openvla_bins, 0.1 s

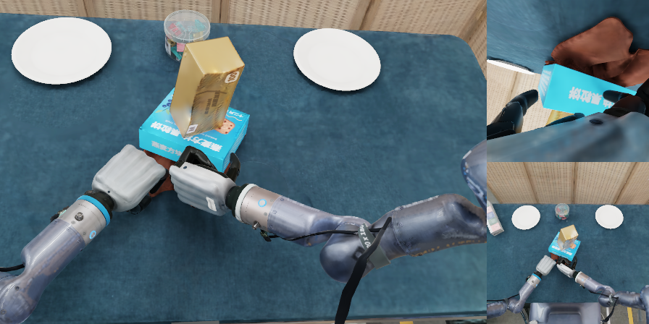R -61 -5 796, 9 -47 88, -99 5 13, 83, tips 1 82 134, -7 150 145, -15 78 92, -30 79 75, -45 80 65. L -167 59 816, 20 40 89, 50 -82 26, 7, tips -6 98 108, 12 109 139, 15 82 86, 30 78 74, 46 79 67. Camera 733, 10 -55 -83

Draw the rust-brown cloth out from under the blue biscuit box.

128 128 128 128 128 128 212 128 128 128 128 128 128 128 128 128 128 128 128 128 128 128 126 131 125 128 128 128 0 128 128 128 128 128 128 128 128 128 128 128 128 128 128 128
